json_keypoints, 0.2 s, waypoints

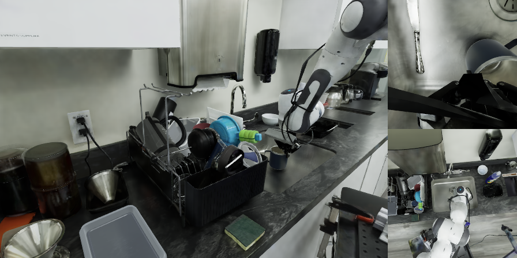R 421 -481 -49, -6 -23 -97, 96 -28 1, 6. Camera 246 554 446, 55 -76 -35, -81 -59 -1
{"arm": {"points": [427.7, -454.1, 67.4, 408.5, -477.5, -49.5, 433.6, -484.9, -49.2]}}

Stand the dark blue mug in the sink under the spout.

{"arm": {"points": [423.9, -449.4, 81.2, 406.3, -472.3, -35.7, 425.5, -478.0, -35.7]}}
